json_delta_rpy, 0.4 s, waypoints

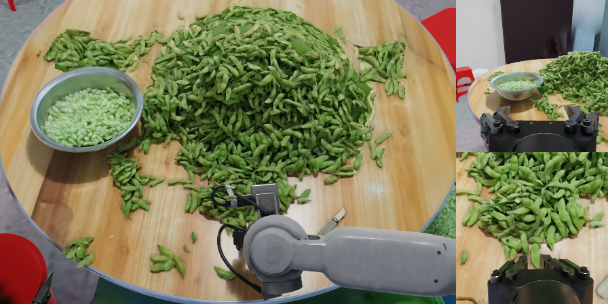R 531 -53 11, 51 2 -86, 3 -100 -1, 21. L 418 322 189, 93 -27 -25, -28 -96 -1, 88. Camera 113 39 885, 58 -6 -81, -10 -99 0

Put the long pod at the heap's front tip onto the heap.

{"right": {"position": {"x": -0.4, "y": 0.1, "z": 0.2}, "rotation": {"roll": 0.0, "pitch": 0.1, "yaw": 0.0}, "grip": 0.15}}
